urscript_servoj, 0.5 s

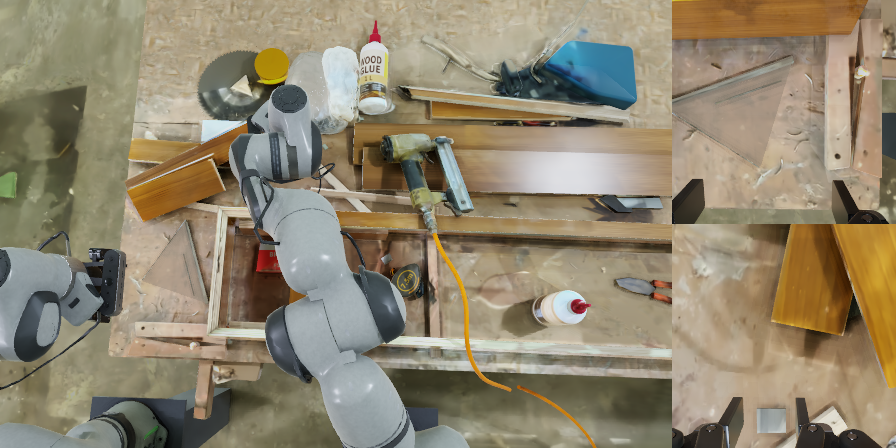R joints 29 47 -13 -83 18 128 -91, 672 -51 53, -3 9 -100, 99 15 -1, 40. L joints -15 -36 19 -165 2 132 88, 328 284 203, 1 -18 -98, -100 0 -1, 88. Camera 244 -185 1323, 21 1 -98, 3 -100 0
servoj([0.5115, 0.8234, -0.2214, -1.4568, 0.3191, 2.2364, -1.5823]) # right
rq_move(139) # right
servoj([-0.2637, -0.6302, 0.3320, -2.8821, 0.0341, 2.2999, 1.5420]) # left
rq_move(0) # left

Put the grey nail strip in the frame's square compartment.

servoj([0.5488, 0.8230, -0.2559, -1.4715, 0.2322, 2.2475, -1.6281]) # right
rq_move(138) # right
servoj([-0.2661, -0.6302, 0.3320, -2.8836, 0.0338, 2.2999, 1.5392]) # left
rq_move(1) # left
